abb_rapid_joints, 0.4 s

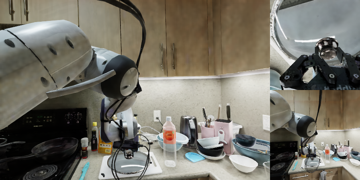R joints -22 54 28 -94 -42 162 16, 756 68 82, 37 11 -92, -26 97 1, 48. Camera 16 -291 493, 92 38 -1, 38 -92 -3
MoveAbsJ [-22.3,53.8,28.0,-93.9,-42.1,162.1,15.6], vmax, fine, tool0;
g_MoveTo 47.7;

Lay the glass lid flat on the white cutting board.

MoveAbsJ [-19.4,57.7,25.2,-90.0,-43.4,164.4,16.8], vmax, fine, tool0;
g_MoveTo 6.9;
